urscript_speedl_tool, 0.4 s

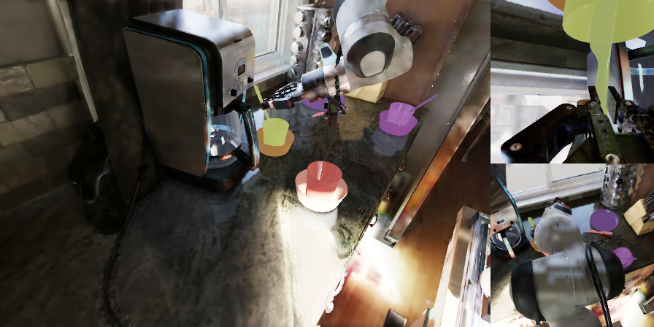R 64 295 664, -86 47 23, -25 1 -97, 15. Camera 442, 1 61 79, 100 -2 0

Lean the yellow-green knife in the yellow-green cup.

speedl(in_tool([0.028, 0.000, 0.006, 0.00, 0.00, 0.00]), a=5)
rq_move(255)
